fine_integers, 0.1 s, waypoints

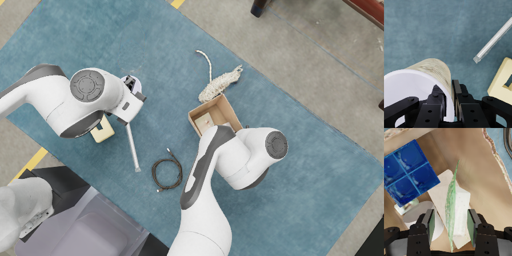R 582 -155 133, -16 25 -95, -62 73 29, 34. L 488 165 259, 9 1 -100, -99 -5 -9, 7. Camera 489 -91 1307, 5 4 -100, 64 -77 0
58220,-15549,13340,10380,-28621,-4530,3413,48767,16520,25855,-22203,21166,-894,686

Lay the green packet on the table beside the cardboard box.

58048,-15256,12223,10425,-28610,-4542,8,48763,16444,25886,-22212,21157,-932,697
